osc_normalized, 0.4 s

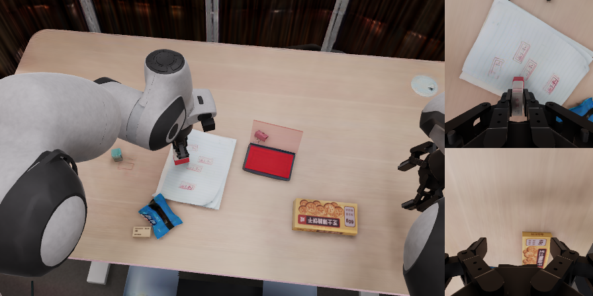R 476 -401 122, 0 36 -93, -100 1 0, 85. L 540 117 83, 0 1 -100, -93 -36 -1, 15. Camera 51 -37 995, 48 5 -87, 10 -99 0

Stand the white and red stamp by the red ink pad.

[0.019, -0.051, 0.017, -0.005, 0.005, 0.003, -1.00, 0.000, -0.002, 0.029, 0.000, 0.000, 0.000, 1.00]
